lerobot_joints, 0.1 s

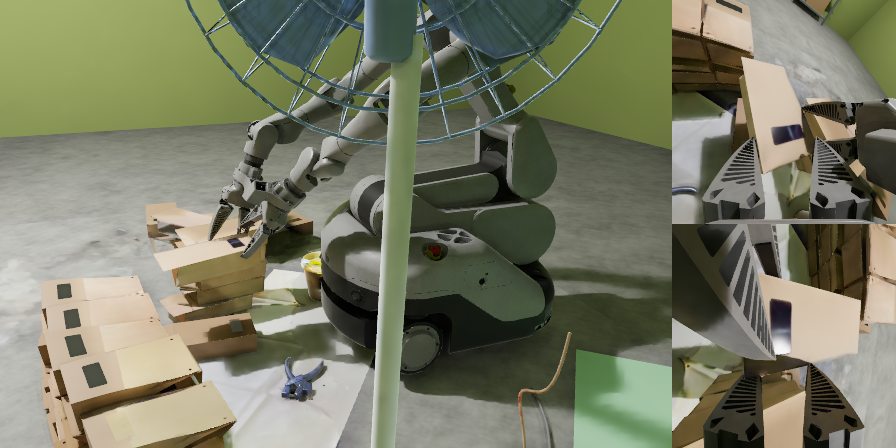R joints -17 -44 -56 -95 -33 -35 57, 592 -220 294, 40 4 -92, 91 9 40, 82. L joints -21 26 118 -93 -130 -13 26, 552 -127 325, 48 -49 -73, -17 -86 47, 101. Camera 862 1410 936, -33 -88 -34, -93 36 0
{"right_j1.pos": -17.2, "right_j2.pos": -44.3, "right_j3.pos": -56.3, "right_j4.pos": -95.4, "right_j5.pos": -33.5, "right_j6.pos": -34.8, "right_j7.pos": 57.2, "right_grip.pos": 68, "left_j1.pos": -21.4, "left_j2.pos": 25.9, "left_j3.pos": 117.7, "left_j4.pos": -93.2, "left_j5.pos": -130.2, "left_j6.pos": -12.7, "left_j7.pos": 25.9, "left_grip.pos": 84}

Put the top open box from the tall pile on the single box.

{"right_j1.pos": -17.3, "right_j2.pos": -42.5, "right_j3.pos": -57.1, "right_j4.pos": -92.6, "right_j5.pos": -33.4, "right_j6.pos": -33.6, "right_j7.pos": 55.4, "right_grip.pos": 68, "left_j1.pos": -20.0, "left_j2.pos": 25.1, "left_j3.pos": 118.3, "left_j4.pos": -90.5, "left_j5.pos": -129.5, "left_j6.pos": -12.5, "left_j7.pos": 24.1, "left_grip.pos": 83}
